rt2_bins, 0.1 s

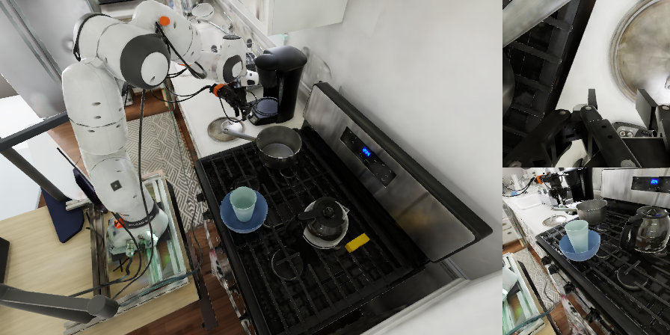R 501 283 136, 3 -7 -100, -34 94 -8, 44. Camera 183 -535 867, 26 57 -78, 91 -41 0

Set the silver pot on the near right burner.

0 135 113 134 124 127 127 128
